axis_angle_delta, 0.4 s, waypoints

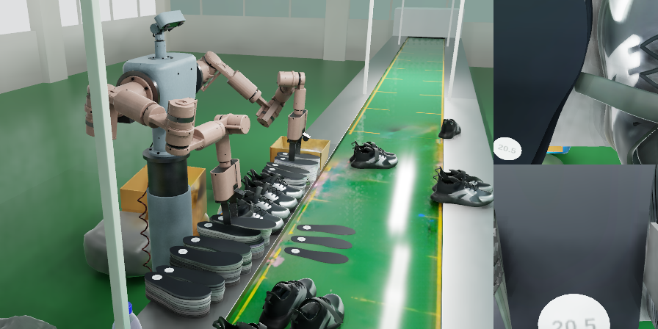R 361 -226 132, 10 0 -99, -2 -100 0, 54. L 429 337 180, -5 0 -100, 0 -100 0, 81. Camera 948 -1676 890, -32 88 -34, 94 34 0

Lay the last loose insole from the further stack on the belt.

right position: 11.2 -0.2 0.1; rotation: 0.15 -0.59 -0.79 2.3; gripper: 5.0
left position: 0.0 0.0 0.0; gripper: 8.2
